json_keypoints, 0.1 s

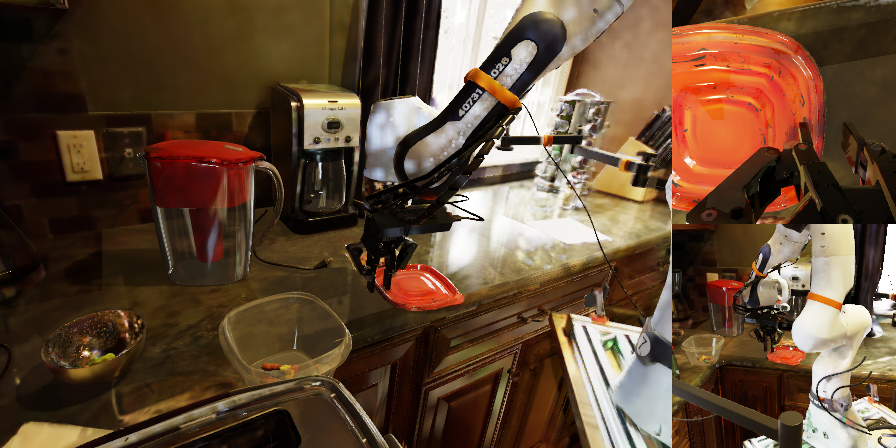R 470 -43 22, -1 0 -100, 79 62 -1, 30. Camera 345 594 409, 30 -88 -38, -94 -34 4
{"arm": {"points": [470.5, -42.7, 142.3, 449.7, -58.5, 22.5, 489.5, -27.4, 22.2]}}

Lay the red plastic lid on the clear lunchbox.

{"arm": {"points": [467.3, -41.7, 136.8, 448.1, -57.4, 16.8, 487.4, -26.5, 16.9]}}
